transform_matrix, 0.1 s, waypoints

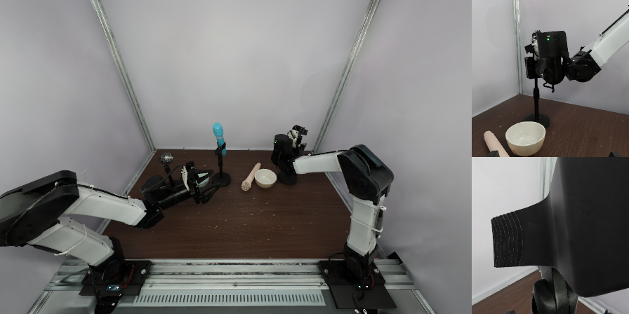R 464 -309 247, 69 -73 -1, -72 -69 8, 58. L 220 81 248, 41 -89 18, -91 -42 0, 73. Camera -187 11 670, 79 -2 -62, -1 -100 2
right matrix: 0.068 -0.724 0.686 0.464 0.044 -0.685 -0.727 -0.309 0.997 0.080 -0.015 0.247; gripper: 0.058
left matrix: -0.070 -0.908 0.413 0.220 0.161 -0.419 -0.894 0.081 0.985 0.004 0.175 0.248; gripper: 0.073

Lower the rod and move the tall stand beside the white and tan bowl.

right matrix: 0.018 -0.726 0.687 0.466 0.014 -0.687 -0.727 -0.304 1.000 0.023 -0.003 0.261; gripper: 0.000
left matrix: -0.069 -0.910 0.409 0.220 0.162 -0.415 -0.896 0.081 0.984 0.004 0.176 0.249; gripper: 0.074
